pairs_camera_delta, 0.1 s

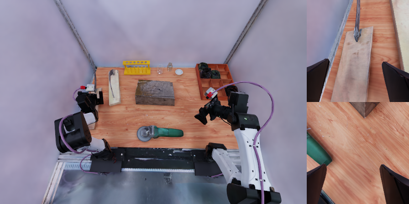R 262 48 706, -57 -21 80, 71 -61 35, 87. L -421 -41 896, -25 -66 71, 95 -4 29, 87. Camera 857, -2 -51 -86

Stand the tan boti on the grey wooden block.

R: position x=+0 y=+0 z=+0 grip=+1 | L: position x=+3 y=+23 z=+20 rotation rx=-5.5 ry=+4.0 rz=+4.1
